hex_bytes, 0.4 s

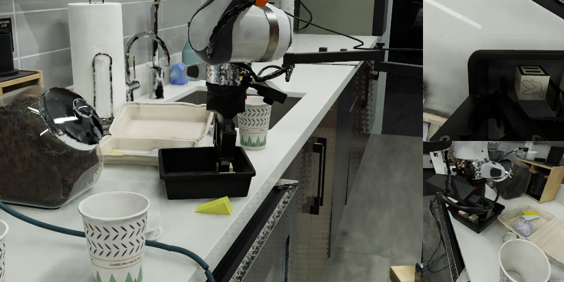R 20 360 1063, -6 100 -1, 11 0 -99, 47. Camera 385, 0 28 96, 100 0 0

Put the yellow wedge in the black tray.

7F48066AE80080080077E
